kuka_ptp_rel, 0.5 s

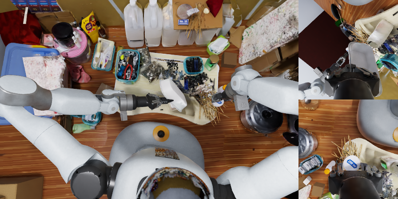R joints -106 -66 36 113 -30 32 -7, 382 -263 168, 0 0 -100, -25 97 0, 56. L joints 142 35 -58 -121 70 22 -26, 337 -22 234, 23 -95 -22, 70 32 -64, 4. Camera 112 54 1128, 23 3 -97, 13 -99 0

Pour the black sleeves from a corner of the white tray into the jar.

R: GRIP(15.4)
L: PTP_REL {A1 12.92, A2 -1.53, A3 -5.30, A4 9.14, A5 4.53, A6 8.58, A7 -12.57}
L: GRIP(0.0)
